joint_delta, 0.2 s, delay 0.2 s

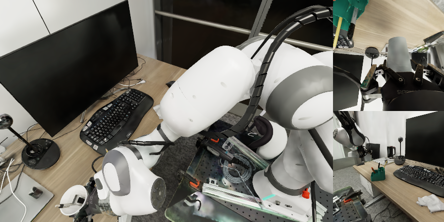R joints 25 32 16 -108 -135 160 134, 566 478 198, 72 37 -58, -47 88 -1, 81. Camera 235 444 837, 36 -55 -76, -84 -54 0

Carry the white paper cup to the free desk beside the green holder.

R501629509579426451551499
